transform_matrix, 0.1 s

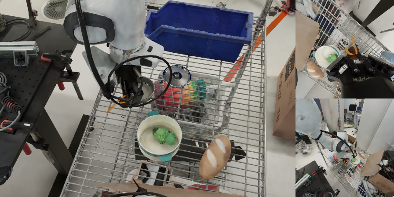R 605 40 83, 2 -14 -99, -68 72 -11, 32. Camera 796 -420 823, -16 53 -83, 96 28 0
matrix: -0.732 -0.681 0.018 0.605 -0.677 0.723 -0.137 0.040 0.080 -0.113 -0.990 0.083; gripper: 0.032

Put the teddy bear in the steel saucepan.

matrix: -0.791 -0.612 -0.016 0.601 -0.605 0.785 -0.134 0.076 0.094 -0.097 -0.991 0.103; gripper: 0.000
